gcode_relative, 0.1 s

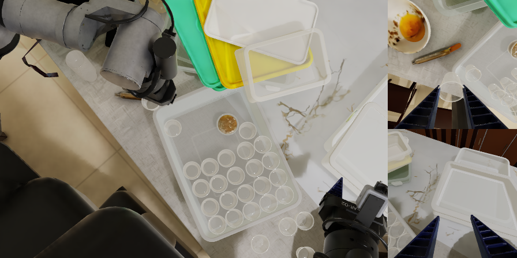R 430 -252 176, 76 21 -61, 33 -94 9, 55. L 285 201 131, -1 -3 -100, 32 -95 2, 40. Camera 204 -4 965, 11 10 -99, 68 -74 0

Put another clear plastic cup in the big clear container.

T1 G91 G1 X0.0 Y0.0 Z0.0 A0.0 B0.0 C0.0 S55.5
T2 G91 G1 X8.7 Y-12.2 Z-5.8 A0.3 B-0.1 C4.7 S37.8
